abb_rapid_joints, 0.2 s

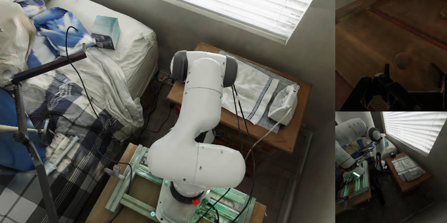R joints 16 79 0 -115 -128 120 140, 395 -46 103, 55 -55 -62, 3 76 -65, 67. Camera -202 -3 1433, 41 17 -89, 40 -92 1
MoveAbsJ [15.6,79.4,-0.2,-114.6,-128.1,120.1,139.9], vmax, fine, tool0;
g_MoveTo 67.2;

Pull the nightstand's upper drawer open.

MoveAbsJ [14.6,80.8,-1.0,-112.4,-129.6,121.4,139.7], vmax, fine, tool0;
g_MoveTo 67.5;
